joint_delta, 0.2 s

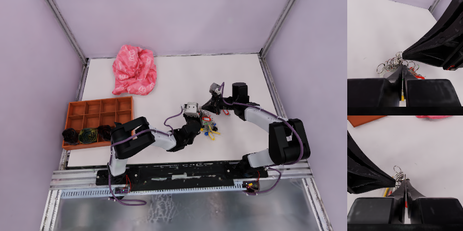R joints 9 82 38 5 -56 -31, 302 -123 115, 30 89 -34, 94 -33 -4, 3. L joints -69 111 49 50 -45 -29, 274 -103 106, 91 -38 -14, -31 -88 36, 2. Camera -177 47 947, 47 -2 -89, -5 -100 0

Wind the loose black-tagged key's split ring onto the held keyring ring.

R501499499511510497497 L500500500500500500498
